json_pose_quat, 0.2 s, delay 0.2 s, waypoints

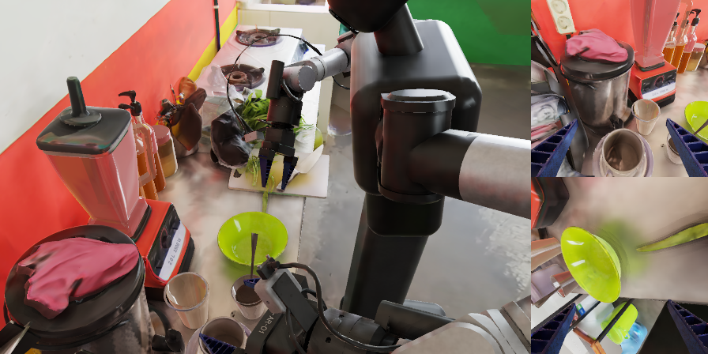R 249 -85 112, 13 62 -77, -39 -68 -62, 103. L 246 409 303, 88 -39 -28, -41 -91 -1, 103. Camera 138 718 823, 12 -75 -64, -99 -16 -1
{"right": {"position": [0.249, -0.085, 0.112], "rotation": [0.339, -0.917, 0.212, 0.006], "gripper": 0.103}, "left": {"position": [0.246, 0.409, 0.303], "rotation": [0.122, 0.781, -0.169, 0.589], "gripper": 0.103}}

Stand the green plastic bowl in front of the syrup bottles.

{"right": {"position": [0.228, -0.070, 0.103], "rotation": [0.322, -0.919, 0.224, 0.039]}}
